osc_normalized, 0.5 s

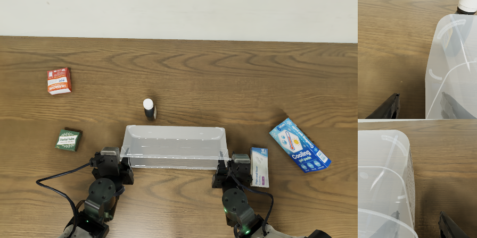R 298 -138 68, 94 3 -34, 2 -100 -4, 35. L 300 180 69, 92 -5 -40, -1 -100 10, 34. Camera 160 4 765, 34 1 -94, 3 -100 0

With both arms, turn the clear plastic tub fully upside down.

[-0.223, -0.034, 0.070, -0.001, 0.205, -0.007, 0.26, -0.214, 0.036, 0.064, 0.002, 0.193, 0.016, 0.27]
